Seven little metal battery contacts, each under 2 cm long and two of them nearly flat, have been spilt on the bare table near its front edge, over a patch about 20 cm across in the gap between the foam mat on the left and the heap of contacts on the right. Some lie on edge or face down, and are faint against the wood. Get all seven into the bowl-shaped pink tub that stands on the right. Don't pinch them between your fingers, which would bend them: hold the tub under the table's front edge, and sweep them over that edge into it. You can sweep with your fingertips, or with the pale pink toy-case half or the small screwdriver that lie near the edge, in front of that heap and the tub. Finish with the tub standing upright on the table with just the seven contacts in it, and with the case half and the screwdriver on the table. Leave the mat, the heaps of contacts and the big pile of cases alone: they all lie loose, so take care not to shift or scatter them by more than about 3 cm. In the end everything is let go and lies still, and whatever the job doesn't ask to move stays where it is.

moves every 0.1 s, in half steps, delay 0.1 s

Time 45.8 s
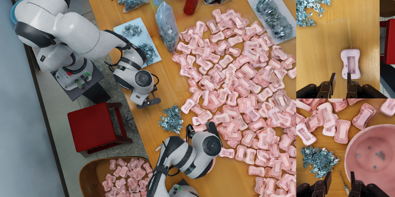C580 R555792254498600508533508406039e504690147 L498816314500600501404500471025e420669350

hold
hold
hold
hold
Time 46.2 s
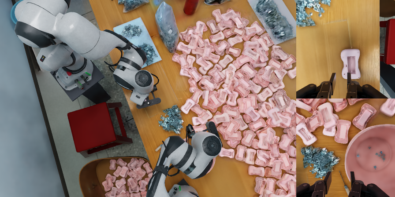C580 R555792254498600508534508406039e504690147 L498816314500600501404500471025e420669350

done
